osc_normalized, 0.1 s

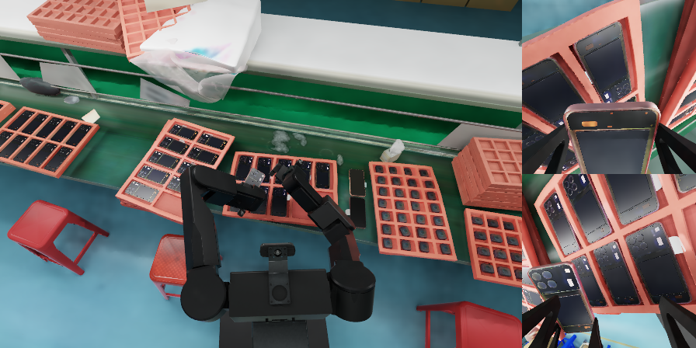R 540 -48 182, 36 35 -87, -50 -71 -50, 97. L 495 108 138, 44 28 -85, 37 81 46, 77. Camera -149 40 1312, 54 0 -84, -3 -100 -2

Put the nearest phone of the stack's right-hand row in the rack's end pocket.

[0.002, 0.025, -0.005, 0.006, 0.003, 0.003, -0.98, -0.003, -0.019, -0.009, 0.006, 0.004, -0.033, 0.27]
